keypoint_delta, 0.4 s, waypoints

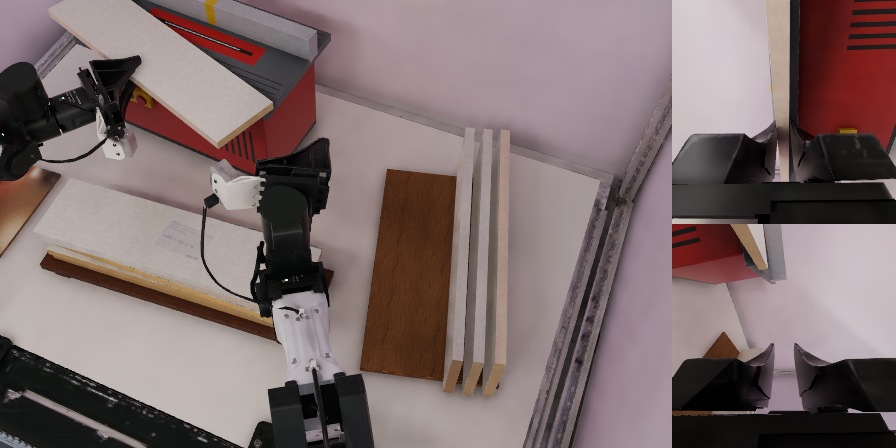R -30 809 696, -2 1 100, 13 -99 1, 26. L -323 836 894, 87 1 49, -1 100 0, 16. Camera 1073, 0 82 58, 100 0 0

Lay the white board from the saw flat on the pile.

R551501489513538489528552502 L499475498500470500498501497
